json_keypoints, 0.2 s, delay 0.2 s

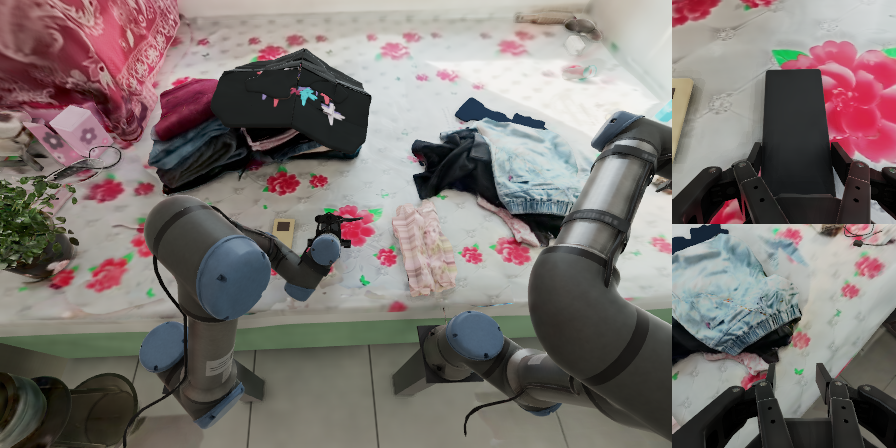R 297 -811 401, 31 -30 -90, -70 -72 0, 43. L 381 -27 19, 57 -4 -82, -7 -100 0, 71. Camera -186 -26 992, 55 -2 -84, -4 -100 0
{"right": {"points": [260.4, -775.5, 510.0, 319.2, -788.5, 401.5, 274.9, -833.8, 401.4]}, "left": {"points": [312.3, -22.7, 117.0, 377.6, -72.7, 18.5, 383.8, 17.8, 18.5]}}

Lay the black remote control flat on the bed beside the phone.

{"right": {"points": [260.2, -775.6, 509.9, 319.1, -788.5, 401.5, 274.9, -833.8, 401.3]}, "left": {"points": [312.1, -22.1, 112.1, 377.7, -67.0, 13.6, 383.3, 13.0, 13.6]}}
